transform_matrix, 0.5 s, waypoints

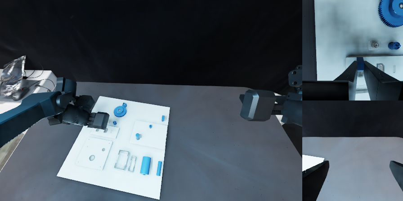R 347 -247 302, 79 2 -62, 0 -100 -3, 86. L 393 274 50, 25 -18 -95, -18 -97 13, 6. Camera 147 39 557, 59 -1 -81, 1 -100 2
right matrix: 0.619 0.003 0.785 0.347 -0.019 -1.000 0.020 -0.247 0.785 -0.028 -0.619 0.302; gripper: 0.086
left matrix: 0.950 -0.180 0.253 0.393 -0.138 -0.975 -0.176 0.274 0.279 0.132 -0.951 0.050; gripper: 0.006

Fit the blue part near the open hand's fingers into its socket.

right matrix: 0.619 0.004 0.785 0.347 -0.019 -1.000 0.020 -0.247 0.785 -0.028 -0.619 0.302
left matrix: 0.957 -0.168 0.237 0.376 -0.121 -0.972 -0.199 0.273 0.264 0.162 -0.951 0.048; gripper: 0.000
